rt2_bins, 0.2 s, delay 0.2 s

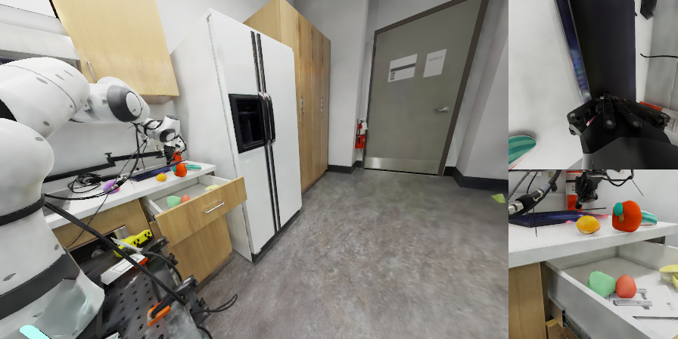R 747 -435 253, 54 15 -83, 84 1 55, 0. Camera -439 -182 449, 71 -63 -30, -69 -71 -13

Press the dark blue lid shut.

0 128 128 123 128 128 128 254
